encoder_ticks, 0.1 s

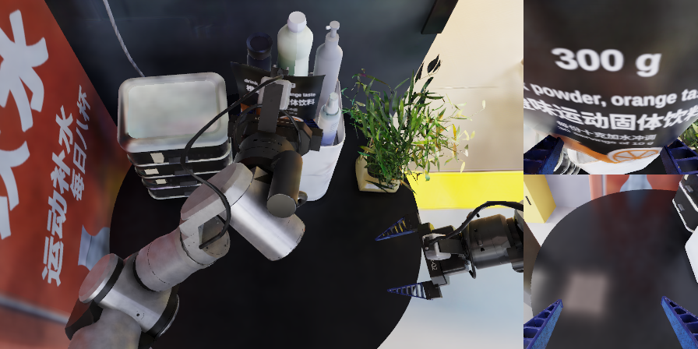R joints -53 -71 73 -61 24 -78 -33, 336 -240 169, -12 86 -49, 99 14 0, 103. L joints -65 14 -28 -103 5 94 48, 555 -20 393, 85 -16 -50, -18 -98 1, 87. Camera 154 7 1059, 39 1 -92, 1 -100 0
1441,1245,2882,1355,2324,1165,1677,103,1304,2207,1732,878,2109,3114,2597,87

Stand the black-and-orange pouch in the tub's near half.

1441,1245,2882,1355,2324,1165,1677,103,1281,2183,1662,1020,2041,3039,2498,46
